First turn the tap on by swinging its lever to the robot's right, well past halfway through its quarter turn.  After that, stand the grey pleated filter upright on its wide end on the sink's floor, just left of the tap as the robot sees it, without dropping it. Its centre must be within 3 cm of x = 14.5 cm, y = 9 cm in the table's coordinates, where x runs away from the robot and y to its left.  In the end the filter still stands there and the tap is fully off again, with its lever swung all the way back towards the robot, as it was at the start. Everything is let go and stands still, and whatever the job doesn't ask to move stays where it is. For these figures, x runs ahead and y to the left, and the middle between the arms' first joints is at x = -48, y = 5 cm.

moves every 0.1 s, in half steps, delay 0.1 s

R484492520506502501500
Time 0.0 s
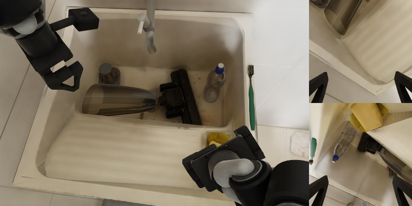C565 R521627288507582557415535460089e570599207 L441606320501600498563498422089e429532242

R470482538511502505495
R460476551515502504488 L504498498500500498493
R461472557517502506491 L502500500500500498493e471502512
R456472556517502506500 Le465504514
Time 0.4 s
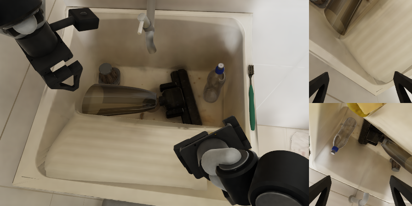C565 R515624295505577563413535465079e570596211 L442605320501600498562498422084e429532242

R456472554515502506493e497456541 L496502498
R456472556517502504493e495454543 L492506497
R457464558520500502500 L504498500
R470480532510500503500 L504496502e477504511
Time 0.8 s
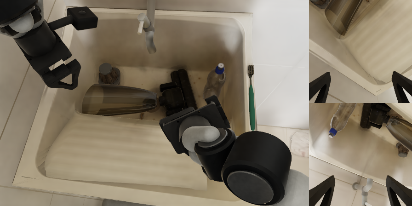C565 R506619308503569572410534471070e569588220 L442605320502600498563497422082e425532243

R472480534510500503493 L502498500500500502494e475504511
R465474547515502506493 L496502500500498500494
R457472558517502506500 L496502500
R472486534508502503500
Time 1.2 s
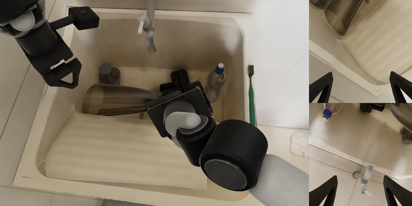C565 R499614316501562578409533475063e567584227 L442605320502600498563498422076e423533244

R474484533510502501493
R467478546515504504492
R457472558517502506500
R474486533508500503500
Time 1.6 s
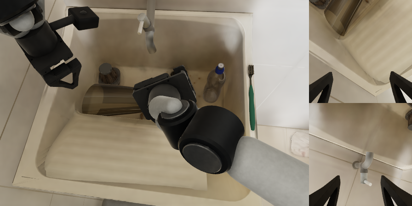C565 R492609325501555583407532480056e564579234 L442605320502600498563497422076e422533245

R474486533508502503493e483472526 L500500500500500500493
R471482542513504505493e477468529 L500498500500500500493e489502505
R463476541514500502500 Le489502505
R470474534512500501500
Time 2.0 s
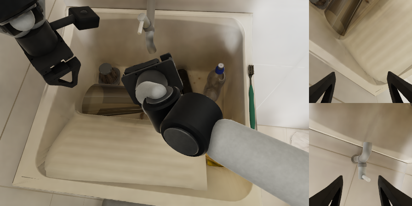C565 R487607332501550587406530484048e560575240 L442605320502600498562497422069e422533245

R483486522508500501500
R486490518506500501500
R488490518506502501500
R488490518506502501500e487480512
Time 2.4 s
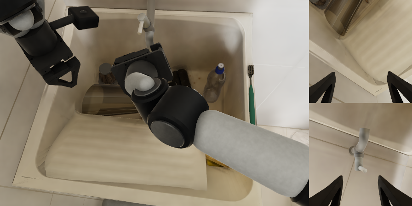C565 R484605336501546589405529486048e558573243 L442605320502600498563497422069e421533245

R490492513e489480507
R489486511506498499500
R485490510
R487490512504498502500
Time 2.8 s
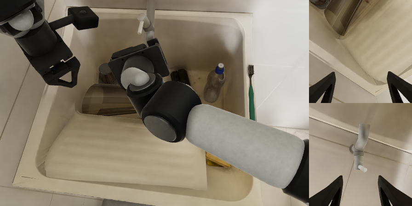C565 R482604338502544590405530487048e556571245 L442605320502600498563497422069e421533245

R487490512504500503500
R491492507
R496494502e496488500
R498494500e498488498
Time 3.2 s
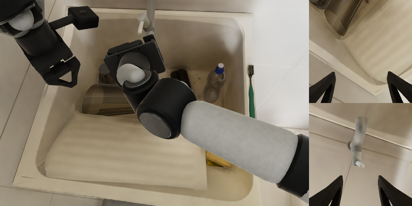C565 R481603340502543590405528489048e555570246 L442605320502600498563497422069e421533245

R496494500
R494496499
R494498497
hold
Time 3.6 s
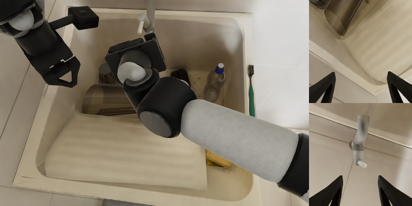C565 R482603340502543590405529489048e554569246 L442605320502600498563497422069e421533245

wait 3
R499506522
R497514545
R501524562
R500532564
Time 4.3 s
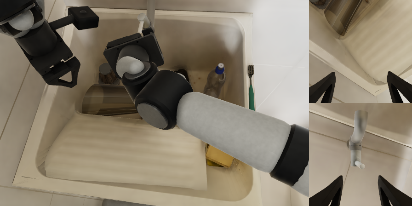C565 R480604347501541591405528488048e552568249 L442605320502600498563497422069e421533245

R508530551498498498500
R516520536498494498500e491490509
R528502519498490498500e507488489
R535486510498488496500
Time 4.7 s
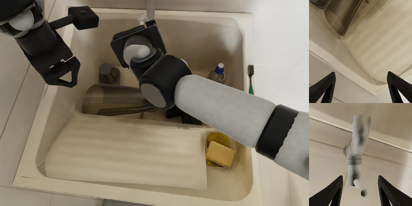C565 R483610354497545589405528483048e550568252 L442605320502600498563497422069e421533245

R527476507498480496490
R527486511493476495490
R526492513491472495489
R524488515493470495495
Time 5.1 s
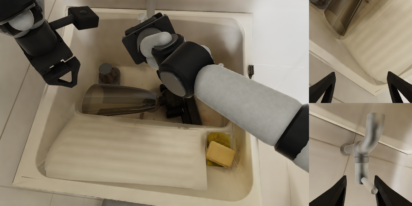C565 R485607355480549585411528463036e552567250 L442605320502600498563497422069e421533245

R524486515493468495492
R522488515491470495495
R518492514495482495500
R514494514497486494500
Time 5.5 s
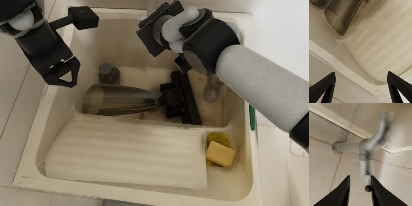C565 R487605356464554576422527444028e551566250 L442605320502600498563497422069e421533245

R514496514497482494500
R516498516496484497500
R516498516498488496500
R516498516500490496500
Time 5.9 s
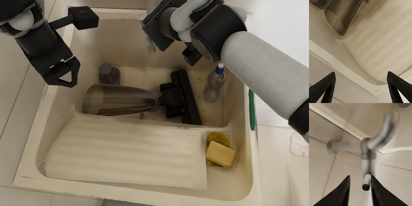C565 R487604358455557569430526433028e550566252 L442605320502600498563497422069e421533245

R514500512
R513500510
R511502509
R511502509
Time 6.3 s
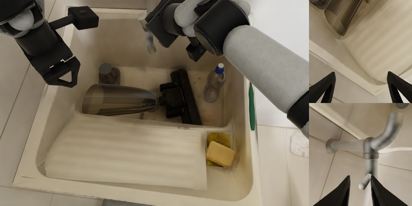C565 R488604358454558567433526431028e549565253 L442605320502600498563497422069e421533245

R511502509
R511502509
R511502507
R508502503
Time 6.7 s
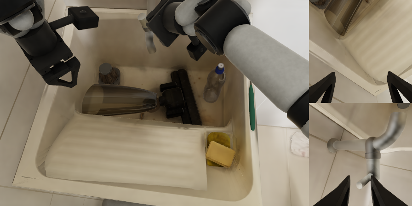C565 R489604359454557568432527431028e549565253 L442605320502600498563497422069e421533245

R504502502
hold
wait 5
L501504506e500502504
L507512521504500498500e504508516
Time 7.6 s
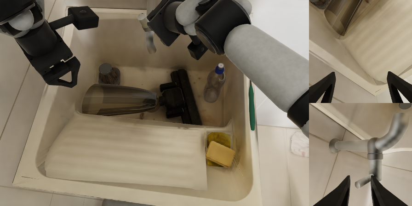C565 R489604359455557568432527432028e549565253 L442605320502600498563497422069e421534246

L513526543507498495500e506516532
L522540564511498493500e510526547
L530554581513496490500e511536561
L533566593514492486500e515548571
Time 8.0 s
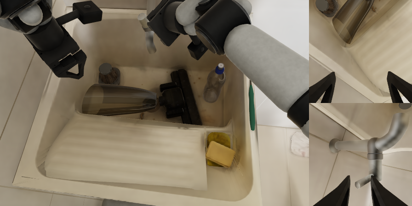C565 R489604359455557568432527432028e549565253 L444612332505600506565501424069e422538254

L532578601516488486500e515558575
L531588603518484486500e517568574
L529598603520478485500e517578573
L522604598519472488500e518586568
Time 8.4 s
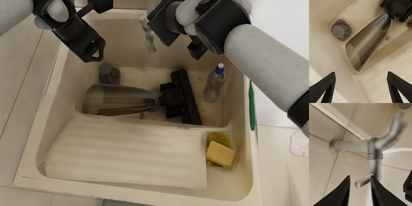C565 R489604359455557568432527432028e549565253 L449627353512597522574506433069e425551267

L511608589517466488500e520590562
L501610576517464490500e520592552
L491610561513460492500e519592544
L481606547510458497500e518588534
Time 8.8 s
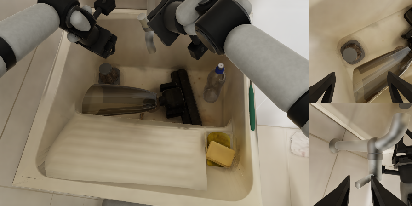C565 R489604359455557568432527432028e549565253 L448647370510593537590508456069e428567278

L476602531508460497500e517582526
L476592515506464499500e516570518
L475576507502468502500e515558510
L480554504502476502500e513544507
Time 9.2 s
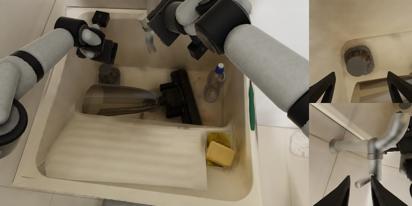C565 R489604359455557568432527432028e549565253 L442665374499591541598509482069e431581283

L488534501502486500500e506526503
L498512502e504510502
L501498506
L501494506
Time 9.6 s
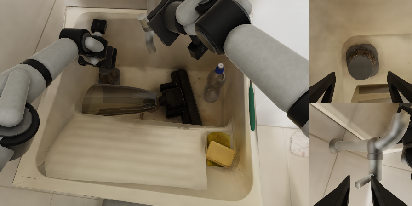C565 R489604359455557568432527432028e549565253 L440669374497591541599509488069e432585283

L501496506
L501496506
L500496504
L502498502
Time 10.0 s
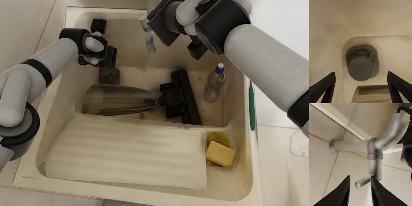C565 R489604359455557568432527432028e549565253 L440669374497591542599509488069e432585283

hold
R504504500500500500509 L498520500
R506508497500500500509 L494542501504500500500
R504506498498500500506 L494560497506502499500
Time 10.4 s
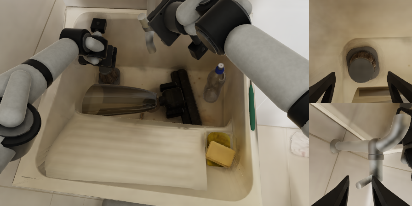C565 R490604360455557569432528432035e549565253 L440671376496590544599509489069e432587284

L495562493
R496504497 L491542495500500500500
R495504495 L494530499504500500500e484516504
R496504497 L502526498e482514504
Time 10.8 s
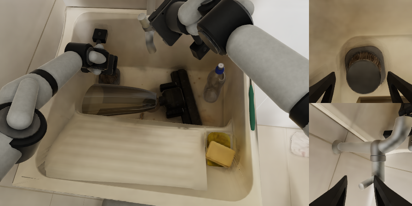C565 R490604360456557569432528433036e549566253 L440680375497588547599510488069e431592284

R496502497 L498528496
R496502497 L491528495500498500500
L496520498
L500516498504500498500
